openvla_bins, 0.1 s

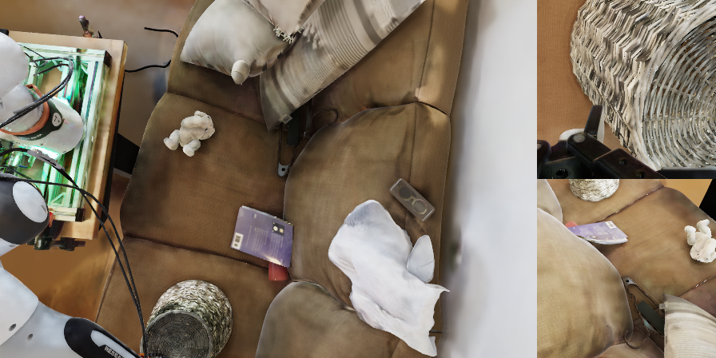R -265 503 875, -7 -1 100, 11 -99 0, 88. Camera 1406, 0 -15 -99

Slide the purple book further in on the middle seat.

130 127 127 128 128 128 255
